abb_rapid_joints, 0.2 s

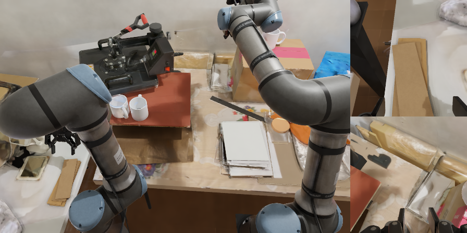R joints -75 -118 -58 -69 98 -14, 790 -186 379, 37 24 -90, 51 -86 -2, 34. L joints -46 -103 -117 -81 116 216, 265 541 75, -65 0 -76, 0 100 0, 87. Camera -202 1 968, 63 5 -78, 7 -100 0
T_ROB_R: MoveAbsJ [-74.8,-118.0,-57.7,-69.3,98.1,-13.6], vmax, fine, tool0;
T_ROB_R: g_MoveTo 34.2;
T_ROB_L: MoveAbsJ [-46.4,-102.9,-117.2,-81.4,116.4,215.7], vmax, fine, tool0;
T_ROB_L: g_MoveTo 87.3;

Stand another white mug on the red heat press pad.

T_ROB_R: MoveAbsJ [-79.9,-131.1,-35.7,-78.6,96.5,-9.8], vmax, fine, tool0;
T_ROB_R: g_MoveTo 34.3;
